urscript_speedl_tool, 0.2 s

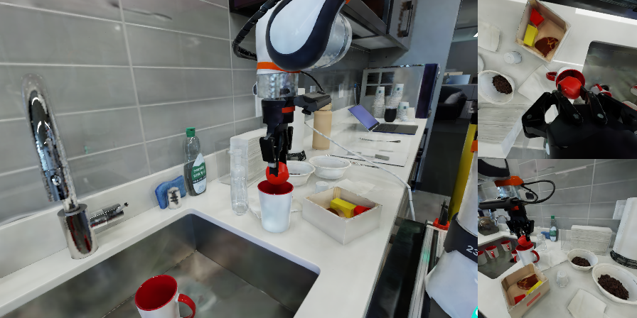R 86 199 520, 2 100 1, -53 2 -85, 46. Camera 354, -1 31 95, 100 4 0

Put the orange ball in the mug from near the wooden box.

speedl(in_tool([0.000, 0.001, 0.002, 0.00, 0.00, 0.00]), a=5)
rq_move(236)
